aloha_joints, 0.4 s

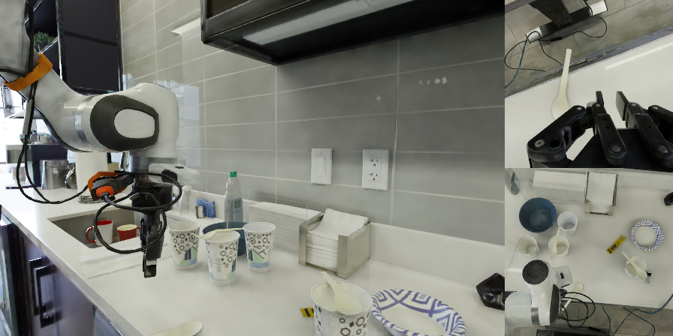R joints 5 -21 7 -154 5 129 30, 361 81 99, -9 1 -100, 35 93 -2, 24. Camera 106 -423 345, 74 67 -10, 67 -74 -1
[0.085, -0.363, 0.123, -2.686, 0.083, 2.256, 0.516, 0.27]

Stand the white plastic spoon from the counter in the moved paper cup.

[0.057, -0.471, 0.079, -2.855, 0.121, 2.318, 0.519, 0.27]
